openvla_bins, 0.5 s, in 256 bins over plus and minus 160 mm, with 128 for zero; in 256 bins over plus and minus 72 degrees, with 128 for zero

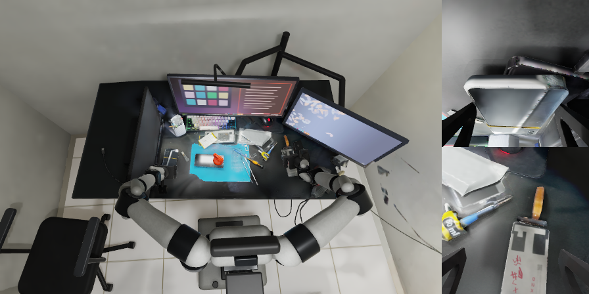R 367 39 1223, -19 -36 91, 96 -28 9, 89. L -290 126 1269, 3 -5 100, -100 -4 3, 76. Camera 1248, -1 -38 -93

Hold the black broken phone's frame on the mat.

128 128 128 128 128 128 255 128 123 127 129 128 128 255
